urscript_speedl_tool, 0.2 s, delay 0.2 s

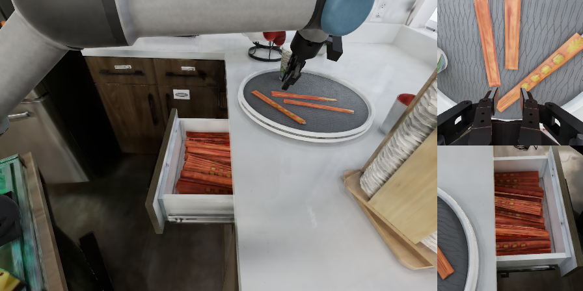R 220 302 618, -11 96 27, -25 24 -94, 31. Camera 407, 2 69 73, 100 -3 0

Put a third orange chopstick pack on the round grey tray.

speedl(in_tool([-0.001, 0.001, 0.000, 0.00, 0.00, 0.00]), a=5)
rq_move(163)
